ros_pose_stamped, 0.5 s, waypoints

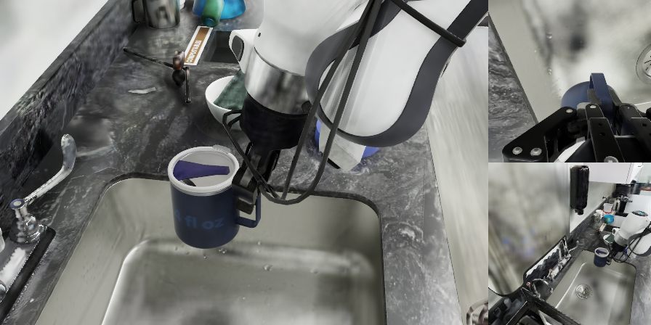R 542 -121 61, 22 -4 -98, 21 98 1, 14. Camera 464 395 528, 13 -78 -62, -99 -16 0
pose: {position: {x: 0.5423, y: -0.1208, z: 0.0615}, orientation: {x: 0.106, y: 0.988, z: -0.006, w: 0.110}}
gripper: {position: 0.0142}

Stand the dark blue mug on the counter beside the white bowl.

pose: {position: {x: 0.6017, y: -0.2007, z: 0.1203}, orientation: {x: 0.106, y: 0.989, z: -0.008, w: 0.107}}
gripper: {position: 0.0001}
